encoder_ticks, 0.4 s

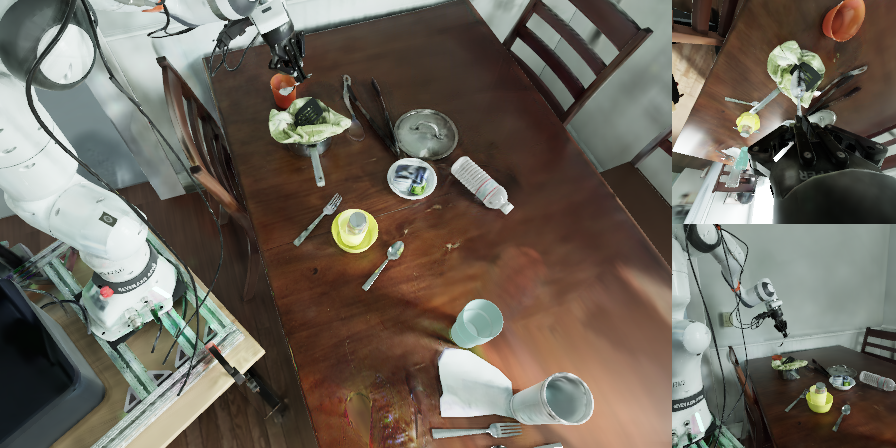R joints 19 2 -6 -124 -26 128 100, 563 55 279, 15 -33 -93, 94 34 3, 10. Camera 47 -571 1066, 33 32 -89, 71 -70 2
2263,2076,1977,642,1756,3506,3190,10

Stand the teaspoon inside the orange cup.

2344,2231,2014,769,1500,3572,3212,0
